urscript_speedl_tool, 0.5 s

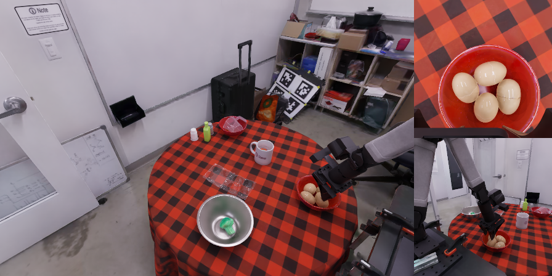R 425 676 465, -17 93 31, 87 0 49, 51. Camera 761, -3 63 78, 100 5 0

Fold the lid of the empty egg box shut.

speedl(in_tool([0.113, -0.121, 0.008, 0.15, 0.55, -0.14]), a=5)
rq_move(94)
